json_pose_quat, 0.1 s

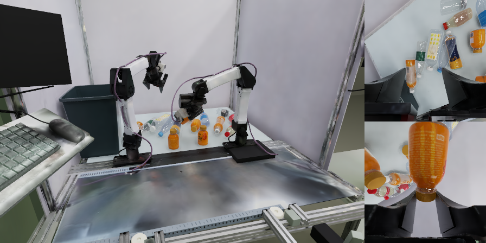R 145 -68 208, 79 4 -62, 53 48 70, 39. L 328 139 311, 71 -23 -66, -48 -85 -21, 81. Camera -994 251 608, 91 -19 -37, -22 -98 -2
{"right": {"position": [0.145, -0.068, 0.208], "rotation": [0.369, 0.452, 0.777, 0.238], "gripper": 0.039}, "left": {"position": [0.328, 0.139, 0.311], "rotation": [0.007, 0.871, -0.270, 0.410], "gripper": 0.081}}

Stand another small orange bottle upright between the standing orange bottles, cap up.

{"right": {"position": [0.141, -0.061, 0.224], "rotation": [0.394, 0.341, 0.830, 0.201], "gripper": 0.000}, "left": {"position": [0.338, 0.099, 0.291], "rotation": [0.025, 0.867, -0.259, 0.424]}}
